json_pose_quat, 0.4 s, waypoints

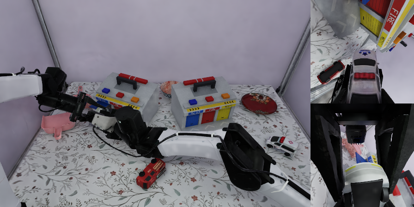R 382 224 136, 77 62 -19, 51 -41 75, 39. L 372 251 159, 14 -85 -51, 63 -33 71, 39. Camera -173 39 657, 77 2 -64, 2 -100 -1
{"right": {"position": [0.382, 0.224, 0.136], "rotation": [0.062, 0.550, 0.539, 0.635], "gripper": 0.039}, "left": {"position": [0.372, 0.251, 0.159], "rotation": [0.481, 0.808, 0.324, -0.107], "gripper": 0.039}}

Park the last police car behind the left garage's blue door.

{"right": {"position": [0.382, 0.224, 0.137], "rotation": [0.061, 0.550, 0.538, 0.636], "gripper": 0.068}, "left": {"rotation": [0.479, 0.807, 0.326, -0.111], "gripper": 0.000}}
